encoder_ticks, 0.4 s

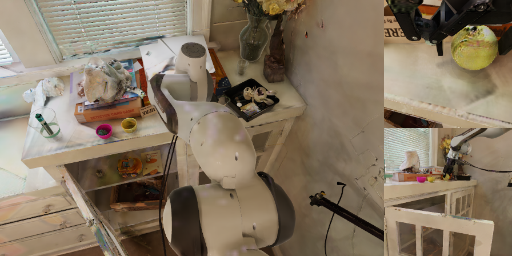R joints -31 42 13 -70 -3 128 -20, 768 -288 31, 31 0 -95, 0 -100 0, 81. Camera 148 -3 747, 55 -30 -78, -48 -88 0
1691,2521,2201,1249,2009,3509,1817,81

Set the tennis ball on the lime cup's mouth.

1696,2528,2198,1264,2003,3501,1824,22
